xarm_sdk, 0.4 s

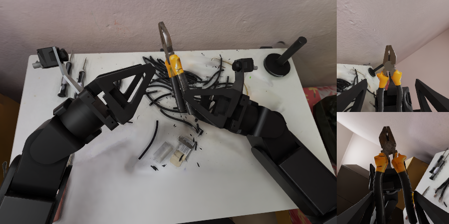R 471 6 152, 29 92 25, 46 10 -88, 59. L 499 80 190, 56 -80 20, -55 -18 82, 74. Camera 329 79 459, 34 -12 -93, -9 -99 10
right.set_servo_cartesian([470.8, 6.2, 151.9, -74.2, -23.4, -23.8])
right.set_gripper_position(504)
left.set_servo_cartesian([499.1, 80.1, 190.5, 76.1, -32.6, 42.4])
left.set_gripper_position(626)

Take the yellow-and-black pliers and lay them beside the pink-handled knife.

right.set_servo_cartesian([471.0, 6.1, 151.9, -74.2, -23.4, -23.8])
right.set_gripper_position(161)
left.set_servo_cartesian([509.9, 48.4, 187.5, 76.6, -32.4, 42.2])
left.set_gripper_position(637)
